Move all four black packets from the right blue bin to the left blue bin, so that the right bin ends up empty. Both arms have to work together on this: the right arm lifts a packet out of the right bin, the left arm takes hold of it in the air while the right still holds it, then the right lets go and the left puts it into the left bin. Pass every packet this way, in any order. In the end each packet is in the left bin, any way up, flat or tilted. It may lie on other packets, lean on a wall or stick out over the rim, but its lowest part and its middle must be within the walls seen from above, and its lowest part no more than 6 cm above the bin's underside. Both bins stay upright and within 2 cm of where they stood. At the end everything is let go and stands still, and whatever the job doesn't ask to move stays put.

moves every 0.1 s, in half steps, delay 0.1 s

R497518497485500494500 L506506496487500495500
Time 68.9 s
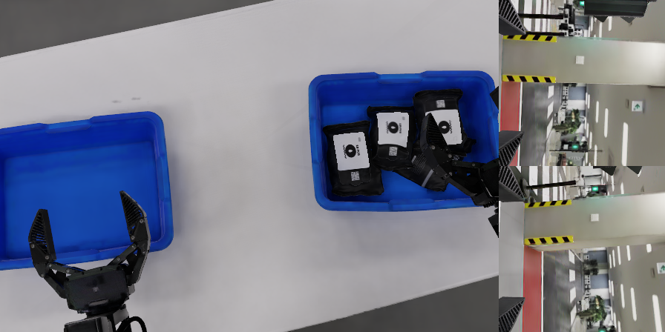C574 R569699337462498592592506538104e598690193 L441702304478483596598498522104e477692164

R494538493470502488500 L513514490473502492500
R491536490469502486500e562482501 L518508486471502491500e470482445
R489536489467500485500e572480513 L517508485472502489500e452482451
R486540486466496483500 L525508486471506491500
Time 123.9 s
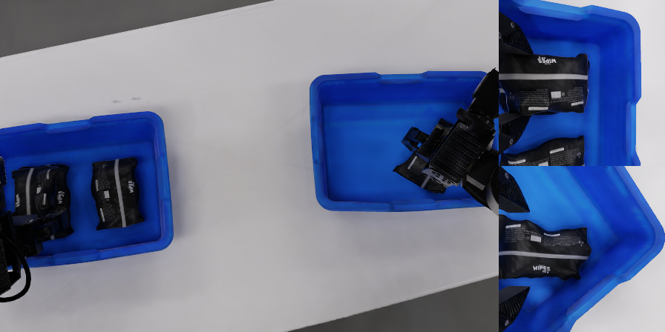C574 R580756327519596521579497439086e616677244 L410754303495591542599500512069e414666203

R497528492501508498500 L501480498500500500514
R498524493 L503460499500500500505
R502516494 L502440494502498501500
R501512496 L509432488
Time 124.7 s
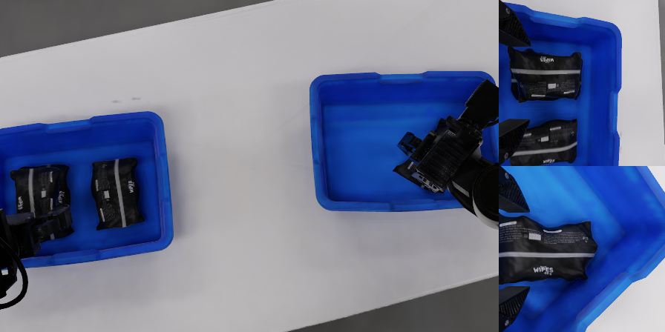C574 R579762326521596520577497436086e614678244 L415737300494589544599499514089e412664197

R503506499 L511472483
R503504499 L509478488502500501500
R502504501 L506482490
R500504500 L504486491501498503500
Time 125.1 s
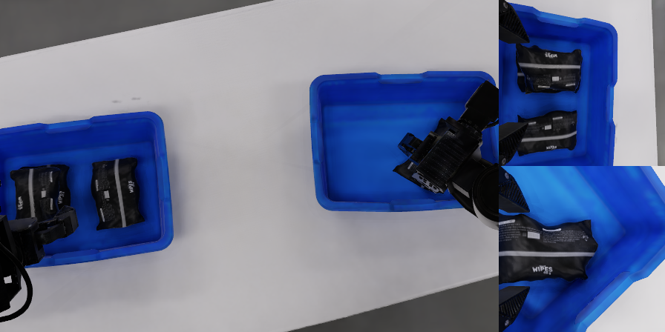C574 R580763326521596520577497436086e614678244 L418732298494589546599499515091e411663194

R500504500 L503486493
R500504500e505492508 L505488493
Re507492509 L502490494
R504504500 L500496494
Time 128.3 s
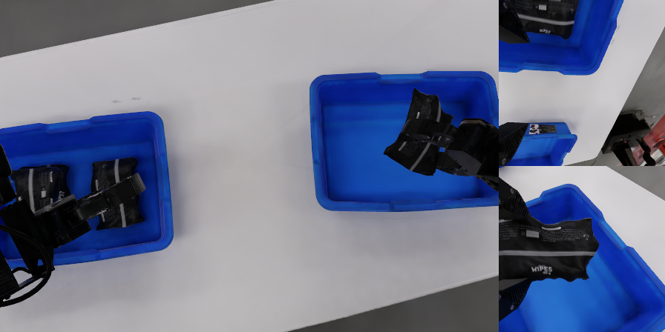C574 R561732325457584532575553460066e636664236 L457723308555563554571430510091e419672198

R433482491508488529500 L559494521502500467500
R436484492508490529500 L560490521505500465500
R436484492508488529500 L560492521505500465500
R437484491506488528500 L559494521504500467500
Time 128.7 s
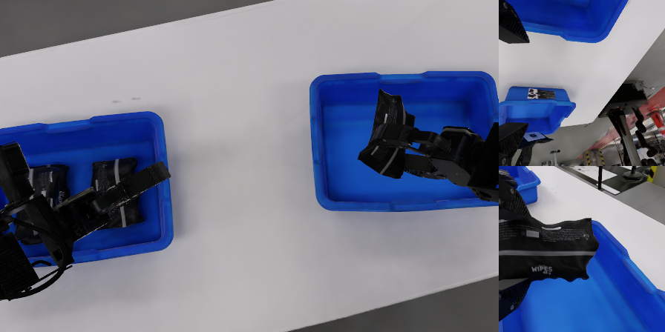C574 R547728322437571532564571471066e634667235 L468721312569546556551415507091e424676202

R436482494507490526500 L559492521504500467500
R435480496509490527500 L560492521504500467500
R433482495508488529500 L560494521504502467500
R433482495508488529500 L560492521503502465500
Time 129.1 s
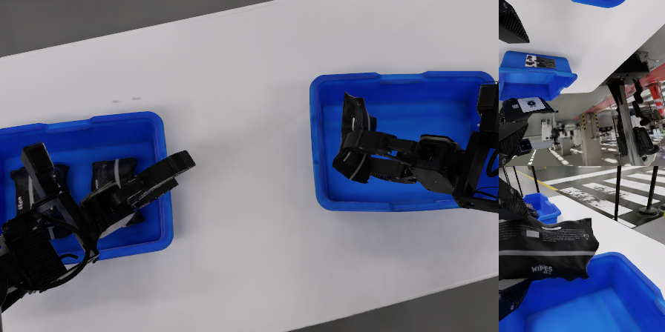C574 R533725320421554529550584479066e630671236 L480719316578526556529404503091e430679207

R433480495508488529500 L556492522502500467500
R433480495508488529500 L552494520503500471500
R435480496509488527500 L536498512503500482500
R433480495509488527500 L522498509502500490500
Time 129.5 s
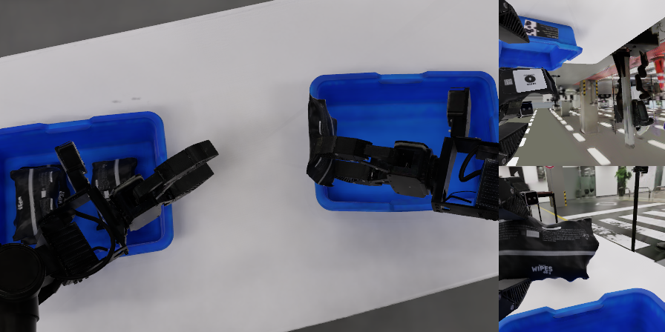C574 R520722318409535524533594488066e622675239 L490718319582509556510400501091e436681212

R431478497508490529500e444526521 L514498508500500494500
R435480496509490527500e444522521 L512498507500500494500
R457484500506494517500 L509498504
R468486505504494512500 L507500503
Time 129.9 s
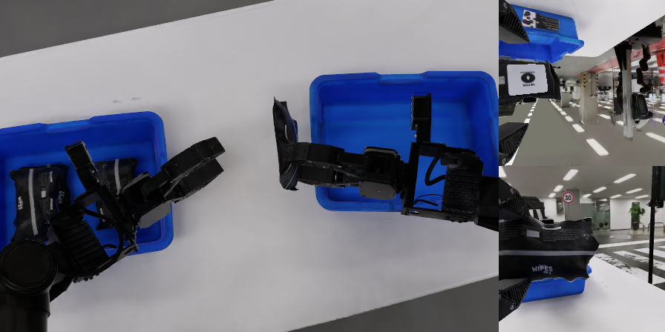C574 R508719316403517519516598495066e613679243 L492717320582505556506400501091e437681214

R467486502505494515500 L509498504501500496500
R465486501505494515500 L509498504
R472488500505496510500 L507500503
R480490503503498508500 L506498502
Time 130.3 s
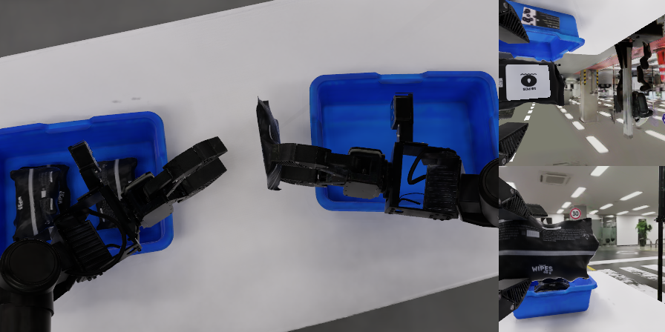C574 R503718315401508515507600498066e608680246 L492717320583504556504400501091e438681215

R482492502502498507500 L507498503500500496500
R484492502502496505500 L509498504
R482490502504496506500 L511500504501500496500
R487490506 L509498504
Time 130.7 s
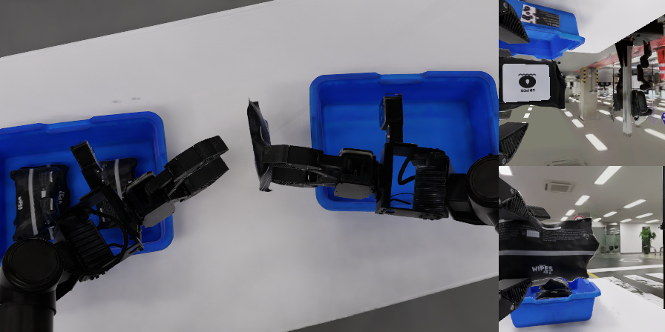C574 R500717314401503513503600499066e605680247 L493717321583502556502400500091e439682215

R488492504503500503500 L509498504500500496500
R488492504502498505500 L511498504500500494500
R490494503 L510498502
R495494507 L507500503
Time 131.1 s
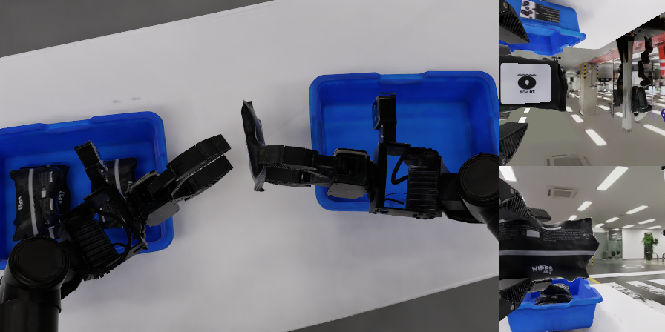C574 R498717314401500512500600499066e604680248 L495717321583499556499400500091e439682216

R498494506 L503498503
R497494503 L504498501
R497494503
R497494503
R499496504
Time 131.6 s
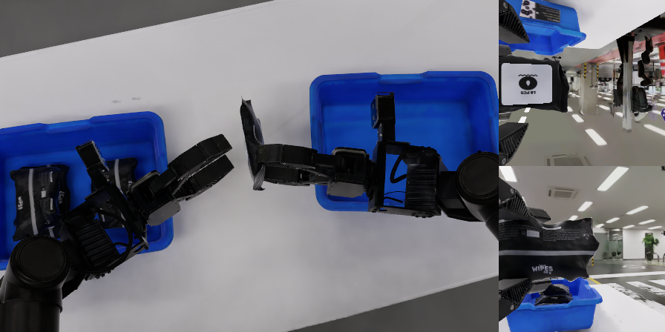C574 R498716315401500512500600499066e603680249 L495717321583500556499400500091e440682217

hold
hold
L515500512
L524500522503500499500
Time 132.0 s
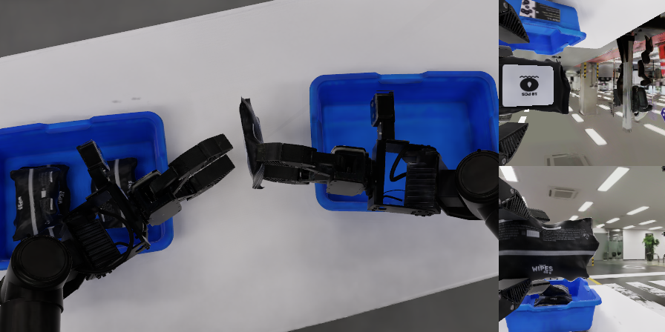C574 R498716315401500512500600500066e603680249 L496717322582499557499400500091e441682217

L524500522
L516500515
L511500511
L510502508
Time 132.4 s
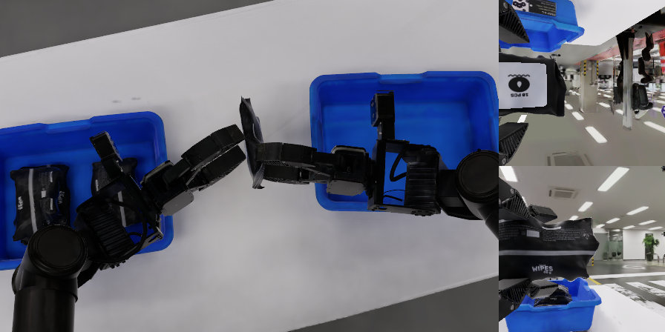C574 R498716315401500512500600500066e603680249 L500717325583498556498400499091e443681221

L508500507
L508500507
L508502507
L508502507
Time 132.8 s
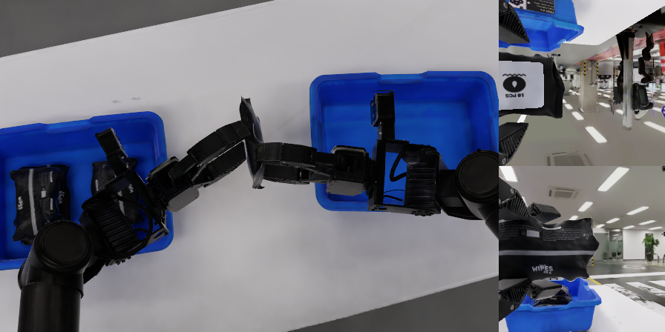C574 R498716315401500512500600500066e603680249 L502717327583498556498400499091e444681222

L508502507
L508500507
L509500505
L505502504499500502494
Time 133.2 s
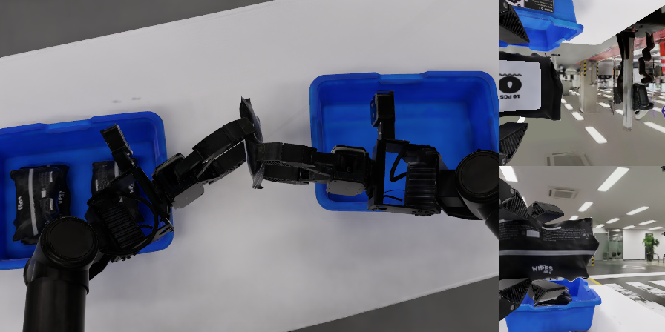C574 R498716315401500512500600500066e603680249 L504716328583498556498400499091e445681223

L501502503499500502494
L499500502500500500488
L499498502500500500488
L499498502500500500488
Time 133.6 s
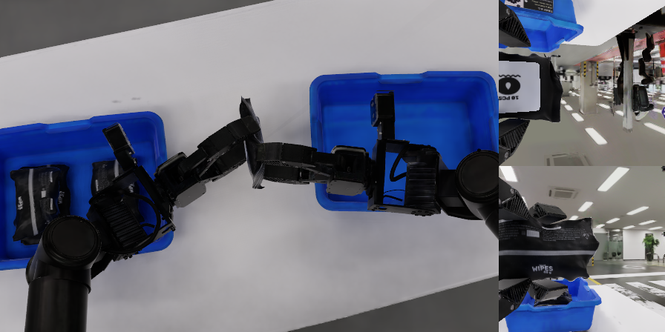C574 R498716315401500512500600500066e603680249 L504717328583499556499400499079e446681223

L500500500500500500488
L500500500500500500488
L500500500500500500488
L500500500500500500488
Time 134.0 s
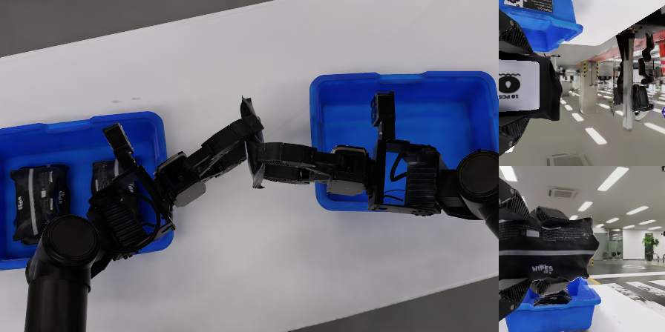C574 R498716315401500512500600500066e603680249 L504717328583499556499400499067e446681223

L500500500500500500488
L500500500500500500488
R499498497 L500500500500500500488
R499498497 L500502500500500500494
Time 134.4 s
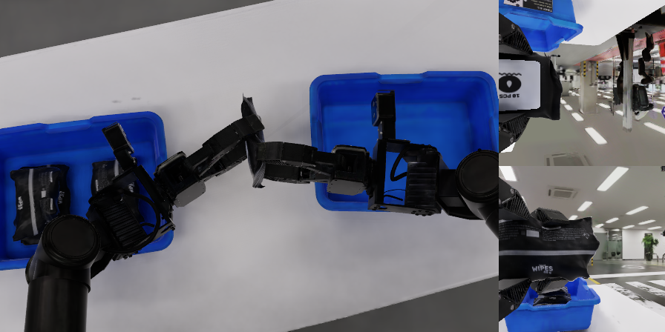C574 R498716315401500513500600500066e603680249 L504717328583498556499400499064e446681223

L500502500500500500494
L500500500500500500494
R499498497500500500527 L502500501500500500504
R501498498500500500527
